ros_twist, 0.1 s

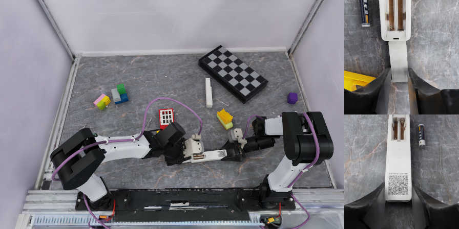R 180 -162 18, -10 93 -36, 99 10 0, 36. L 158 11 24, 5 -55 -83, -100 -10 0, 23. Camera -164 13 955, 49 3 -87, 0 -100 -3

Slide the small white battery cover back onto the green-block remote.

right_twist: {linear: {x: -0.006, y: 0.008, z: 0.000}, angular: {x: 0.00, y: 0.00, z: 0.00}}
right_gripper: {position: 0.009}
left_twist: {linear: {x: 0.001, y: 0.010, z: -0.018}, angular: {x: 0.05, y: 0.02, z: 0.04}}
left_gripper: {position: 0.017}
